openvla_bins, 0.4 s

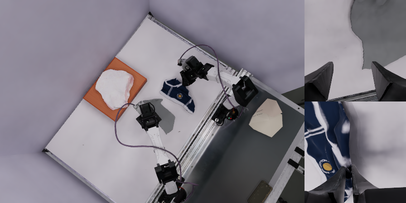R 204 -113 1389, -51 18 84, 67 -53 52, 9. L -2 129 1305, -6 -1 100, 77 -64 4, 59. Camera 1394, 0 -18 -98

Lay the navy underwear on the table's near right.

130 126 120 128 127 128 146 130 129 137 128 128 125 178
